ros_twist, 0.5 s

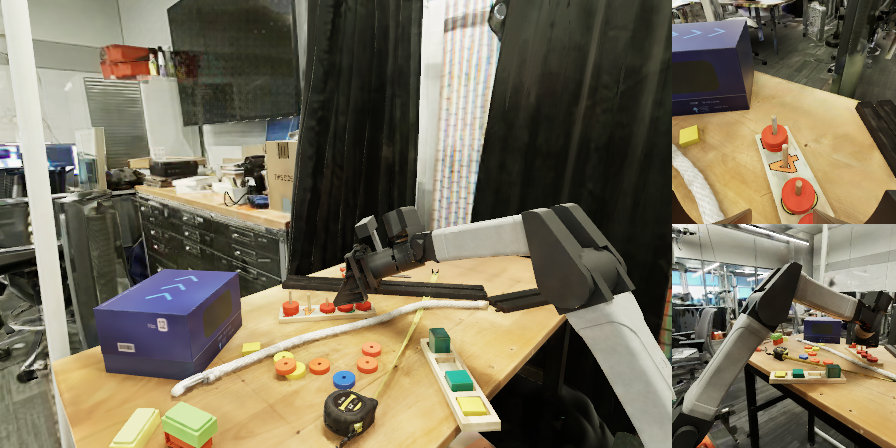R 603 -26 53, 77 51 -37, 54 -84 -5, 52. Camera 67 476 393, 72 -66 -23, -68 -73 -2

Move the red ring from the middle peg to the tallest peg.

twist: {linear: {x: 0.004, y: 0.001, z: -0.017}, angular: {x: 0.00, y: 0.02, z: 0.00}}
gripper: {position: 0.052}
